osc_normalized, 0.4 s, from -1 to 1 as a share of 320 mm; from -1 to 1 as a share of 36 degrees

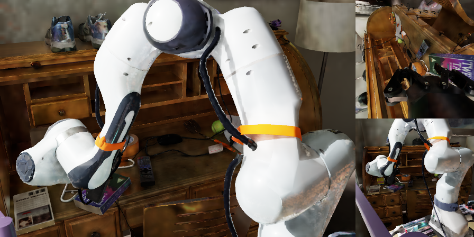R 578 81 126, 37 -80 -47, -3 50 -87, 73. Camera -272 450 715, 73 -53 -43, -58 -81 0

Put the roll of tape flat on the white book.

[0.130, -0.113, 0.005, 0.278, 0.017, -0.370, -0.72]
